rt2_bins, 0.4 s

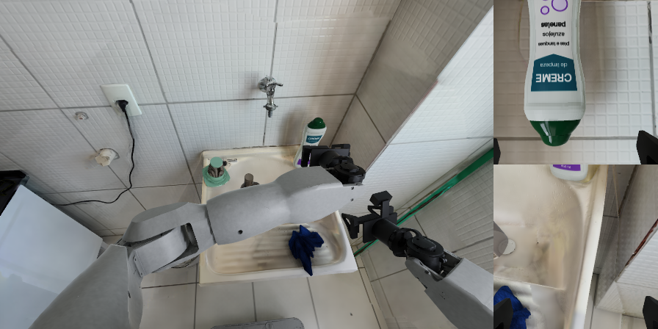R 419 -314 149, 78 15 -60, 18 -98 -1, 89. L 598 -214 253, 87 -6 -48, 6 100 0, 89. Base. Head -5 55. Camera 166 55 783, 59 -6 -81, -9 -100 1

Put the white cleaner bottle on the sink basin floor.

0 128 128 128 128 128 128 3 130 120 130 129 128 130 0 128 128 128 128 128
